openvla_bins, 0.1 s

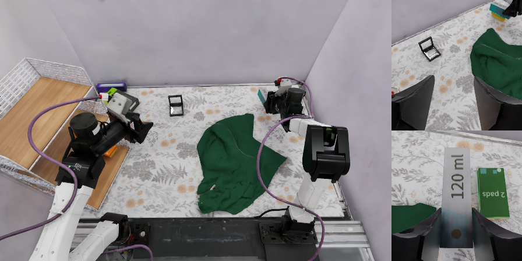R 343 -129 1017, -18 -52 83, 98 -18 10, 35. L -167 -36 692, 56 -59 58, 82 46 -33, 57. Camera 903, -3 -55 -84

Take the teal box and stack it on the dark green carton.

137 125 133 128 128 129 0 128 128 128 128 128 128 158
